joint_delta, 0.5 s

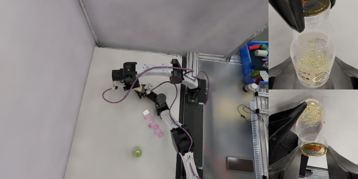R joints 8 135 132 -89 0 -15, 409 -258 112, -3 1 -100, 37 -93 -2, 39. L joints -63 157 106 50 -34 -1, 394 -256 36, 88 -48 -2, -48 -88 0, 51. Camera 384 42 1044, 3 -27 -96, -99 -14 0

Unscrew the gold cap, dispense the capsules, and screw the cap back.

R509459460510506514461 L501501503497489503460
